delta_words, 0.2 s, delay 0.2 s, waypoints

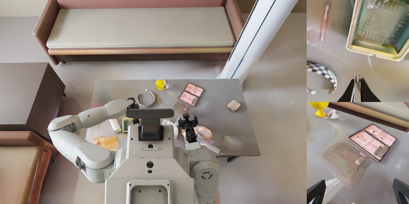R 234 1266 606, 0 40 92, 96 -26 11, 89. L -169 1261 636, -4 98 18, -94 2 -33, 8. Camera 1382, -1 86 50, 100 1 0

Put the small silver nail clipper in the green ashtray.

R right 0 L left 6 down 39 near 28 tipnear 1 ccw 1 close 8
